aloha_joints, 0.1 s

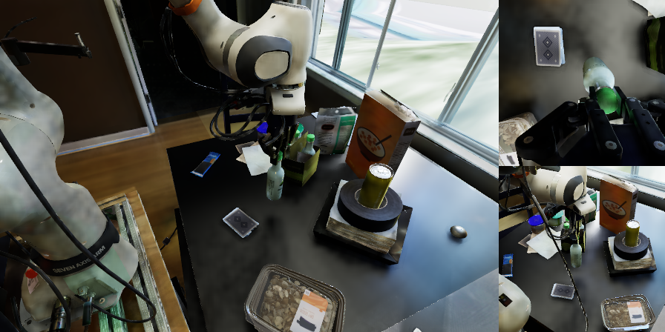R joints -12 2 11 -142 -1 143 77, 471 -4 215, -3 1 -100, 97 25 -2, 25. Camera 142 -403 627, 39 65 -65, 85 -53 -2
[-0.209, 0.041, 0.194, -2.470, -0.019, 2.487, 1.338, 0.29]

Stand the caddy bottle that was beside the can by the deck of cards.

[-0.210, 0.127, 0.176, -2.523, -0.071, 2.642, 1.359, 0.00]
